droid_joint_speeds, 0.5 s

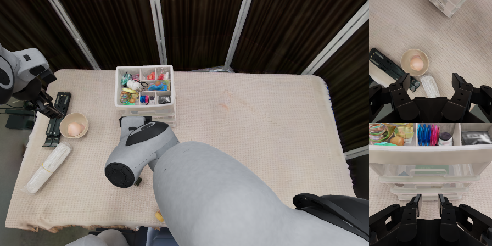R joints 62 12 -18 -134 -82 158 72, 435 137 152, 64 4 -76, 6 -100 0, 28. L joints 36 -14 -16 -135 -4 122 26, 439 408 287, 0 0 -100, -74 -67 0, 68. Camera 176 -26 847, 37 3 -93, 4 -100 -1

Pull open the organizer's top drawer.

[-0.03, 0.10, -0.03, 0.12, 0.07, 0.06, -0.10, 0.67, 0.00, 0.00, 0.00, 0.00, 0.00, 0.00, 0.00, 0.20]
